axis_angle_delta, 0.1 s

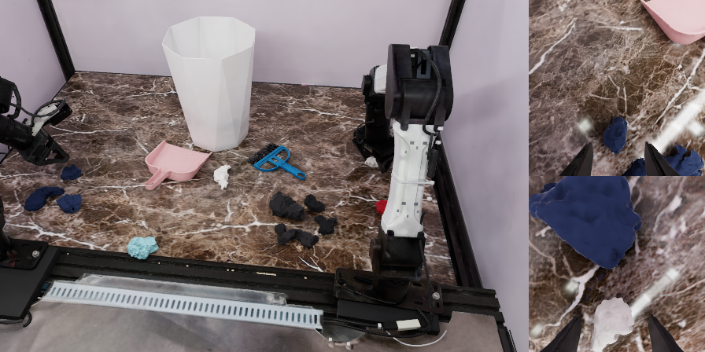R 382 -402 16, 9 -13 -99, -77 -64 1, 61. L 250 359 81, 44 -41 -80, -66 -75 2, 44. Camera -486 -221 767, 72 9 -69, 12 -99 0

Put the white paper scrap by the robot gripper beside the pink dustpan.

right position: 0.1 0.1 -0.1; rotation: 0.76 -0.22 0.61 0.4; gripper: 6.1
left position: 0.3 0.0 0.6; rotation: 0.09 -0.89 0.45 1.0; gripper: 4.4
